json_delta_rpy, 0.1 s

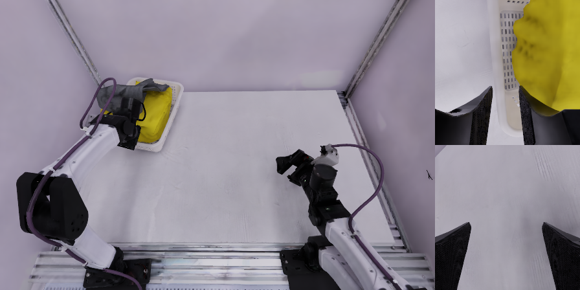R 290 -271 110, 94 3 -35, -18 -81 -56, 88. L 415 286 139, 47 47 -75, 88 -29 37, 31. Camera -90 -21 829, 55 -1 -83, -5 -100 -3

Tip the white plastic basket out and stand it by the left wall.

{"left": {"position": {"x": -0.4, "y": 0.0, "z": -0.2}, "grip": 0.34}}
